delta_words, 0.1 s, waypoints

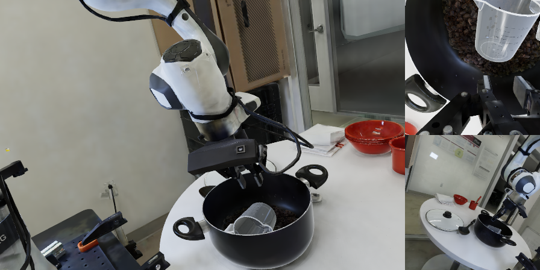R 35 332 576, 22 95 24, -94 14 32, 30. Camera 469, -8 32 94, 97 23 0

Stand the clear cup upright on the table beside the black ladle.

R left 2 down 17 near 19 tipaway 2 cw 2 tipleft 1 open 41
